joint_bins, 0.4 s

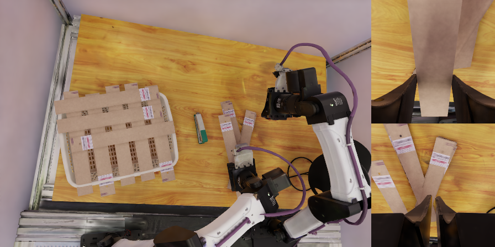R joints 12 123 124 -77 3 11, 428 -216 165, 25 -1 -97, 2 -100 1, 4. L joints -66 131 113 -58 -13 -77, 203 -148 66, 29 -13 -95, 19 -96 19, 43. Camera 302 198 827, 13 -19 -97, -2 -98 19

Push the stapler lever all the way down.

126 129 131 126 128 128 13 139 146 158 130 132 132 0
